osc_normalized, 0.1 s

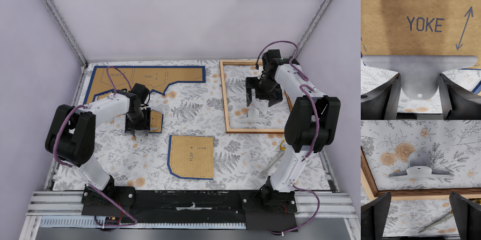R 391 -299 103, 23 -1 -97, 1 -100 1, 87. L 266 212 34, 12 1 -99, 7 -100 0, 51. Camera -126 1 855, 49 4 -87, 4 -100 -2

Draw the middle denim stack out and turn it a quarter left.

[0.000, 0.000, 0.000, 0.000, 0.000, 0.000, -1.00, 0.003, -0.038, -0.002, 0.002, 0.000, 0.133, 0.74]
